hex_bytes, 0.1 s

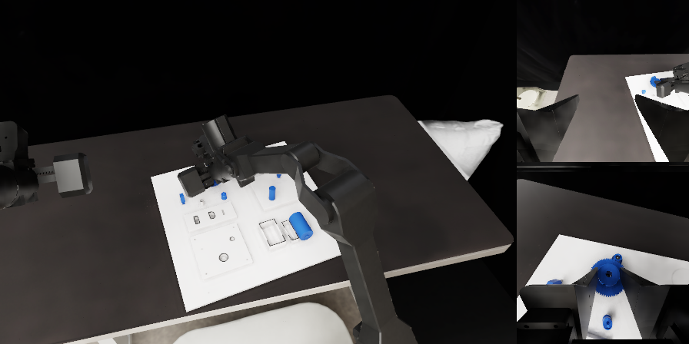R -122 660 632, -42 71 57, 81 1 58, 29. L -356 440 403, -18 68 71, 97 1 23, 85. Camera 708, 0 72 69, 100 0 0

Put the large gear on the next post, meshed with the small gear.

7DA802825800800800BE6800800800800800800000
